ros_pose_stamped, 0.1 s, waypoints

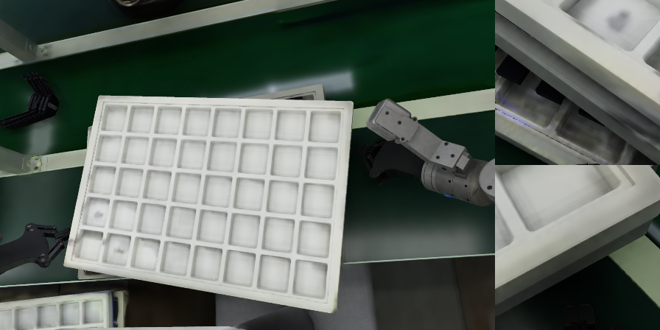R 334 -244 62, 47 62 -63, 80 -60 0, 0. L 236 340 59, 40 -68 -61, -86 -51 1, 0. Camera 126 -213 755, 28 24 -93, -4 -96 -26
right_pose: {position: {x: 0.3338, y: -0.2444, z: 0.0619}, orientation: {x: -0.806, y: -0.404, z: -0.388, w: 0.192}}
right_gripper: {position: 0.0000}
left_pose: {position: {x: 0.2364, y: 0.3399, z: 0.0591}, orientation: {x: 0.783, y: -0.441, z: 0.380, w: 0.220}}
left_gripper: {position: 0.0000}

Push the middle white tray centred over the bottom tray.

right_pose: {position: {x: 0.3417, y: -0.2468, z: 0.0619}, orientation: {x: -0.808, y: -0.403, z: -0.385, w: 0.191}}
left_pose: {position: {x: 0.2223, y: 0.3386, z: 0.0571}, orientation: {x: 0.785, y: -0.441, z: 0.378, w: 0.218}}
